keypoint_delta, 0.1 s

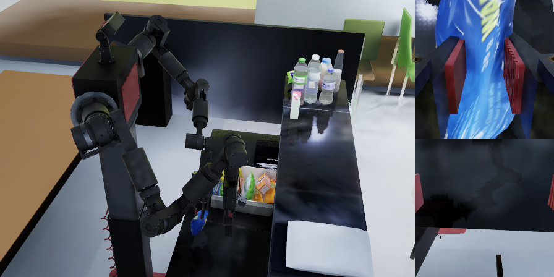R 76 1134 1120, 1 100 1, -14 1 -99, 86. L -42 1433 1454, -12 94 -31, -94 -1 33, 22. Camera 1513, 0 56 83, 100 0 0

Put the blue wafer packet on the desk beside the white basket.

R500500500500500501500500501 L499501500505499498496499501
